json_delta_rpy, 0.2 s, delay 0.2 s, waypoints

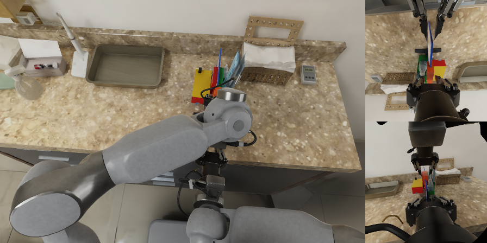R 457 -52 147, 94 -6 -34, -7 -100 -2, 17. L 574 -59 187, 64 -2 -77, 6 100 2, 34. Camera 176 24 821, 43 3 -90, 8 -100 0

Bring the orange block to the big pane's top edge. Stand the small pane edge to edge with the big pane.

{"right": {"position": {"x": -24.5, "y": -6.9, "z": 5.0}, "rotation": {"roll": -0.3, "pitch": 0.1, "yaw": 0.8}}, "left": {"position": {"x": -0.8, "y": 10.0, "z": 35.0}, "rotation": {"roll": -0.6, "pitch": -0.2, "yaw": -0.1}}}
